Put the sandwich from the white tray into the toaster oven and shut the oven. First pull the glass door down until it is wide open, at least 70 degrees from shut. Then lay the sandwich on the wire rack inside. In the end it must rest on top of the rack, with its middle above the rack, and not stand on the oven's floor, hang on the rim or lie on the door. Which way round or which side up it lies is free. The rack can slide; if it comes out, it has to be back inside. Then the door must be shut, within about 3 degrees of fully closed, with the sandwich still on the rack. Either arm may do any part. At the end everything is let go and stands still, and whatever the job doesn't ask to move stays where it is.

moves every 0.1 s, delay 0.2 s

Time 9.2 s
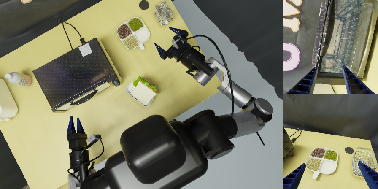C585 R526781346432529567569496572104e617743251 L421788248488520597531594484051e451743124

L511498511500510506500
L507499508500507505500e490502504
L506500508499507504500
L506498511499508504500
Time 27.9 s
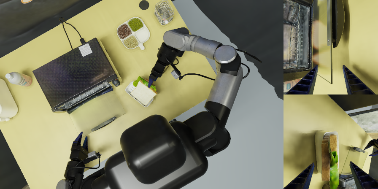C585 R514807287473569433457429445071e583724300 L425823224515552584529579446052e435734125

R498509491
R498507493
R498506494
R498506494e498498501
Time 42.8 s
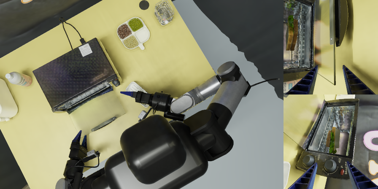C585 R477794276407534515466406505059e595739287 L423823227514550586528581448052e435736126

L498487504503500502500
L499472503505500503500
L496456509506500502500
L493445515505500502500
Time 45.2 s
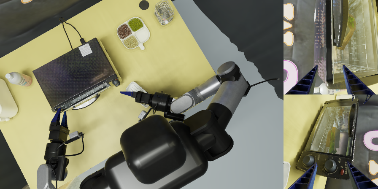C585 R477794276407534515466406505059e595739287 L407785257510530595517594469052e422732133

L498500503501499501500
L498500502
L499500503
L498500503
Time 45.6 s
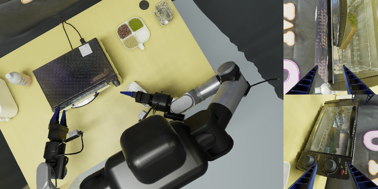C585 R477794276407534515466406505059e595739287 L406785258509529595516594470052e421733135

L498500503
L498500503
L498500503
L498501503
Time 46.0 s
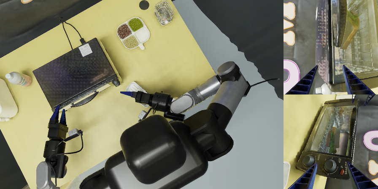C585 R477794276407534515466406505059e595739287 L405784259509529595516594470052e421734135

L497501503
L497501503
L498501503
L499501502
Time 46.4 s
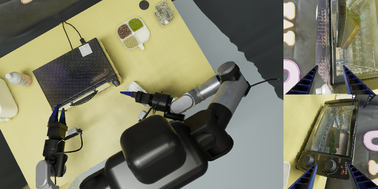C585 R477794276407534515466406505059e595739287 L405784261509529595516594470052e420734136

hold
L498499500
L498499500
L498499500
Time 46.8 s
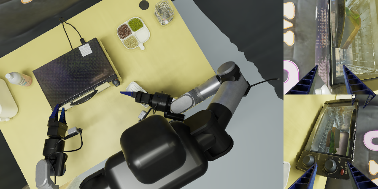C585 R477794276407534515466406505059e595739287 L405785261509529595516594470052e420733135

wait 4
L497489484500500500524
L496479467500500500524
L499478459499500500513
L500478459
L501488476
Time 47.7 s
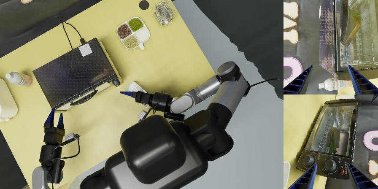C585 R477794276407534515466406505059e595739287 L403776249508529595516594470074e424726130

L501498492
L503500499
L503501499
L503501499
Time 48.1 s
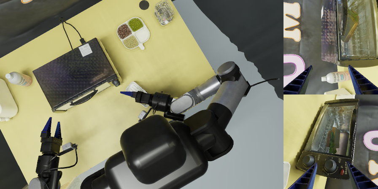C585 R477794276407534515466406505059e595739287 L402774245508529595516594470074e427721125

L502501499
L502501500
hold
hold
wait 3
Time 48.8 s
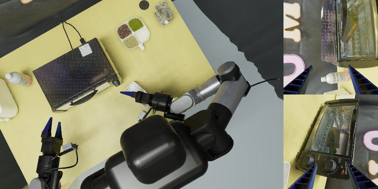C585 R477794276407534515466406505059e595739287 L403774245508529595516594470074e427721125

hold
hold
hold
hold
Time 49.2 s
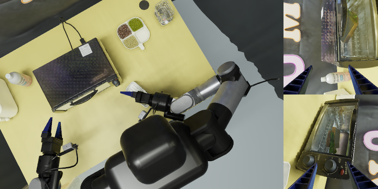C585 R477794276407534515466406505059e595739287 L403775245508529595516594470074e427721125

hold
hold
hold
hold
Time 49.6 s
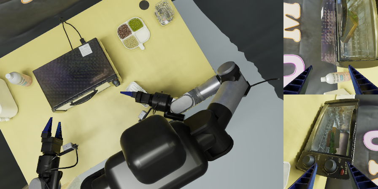C585 R477794276407534515466406505059e595739287 L403775245508529595516594470074e427721125

hold
hold
hold
hold
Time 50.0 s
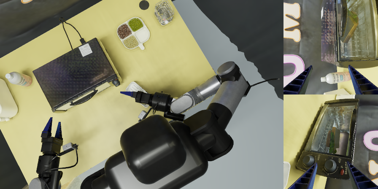C585 R477794276407534515466406505059e595739287 L403775245508529595516594470074e427721125

done
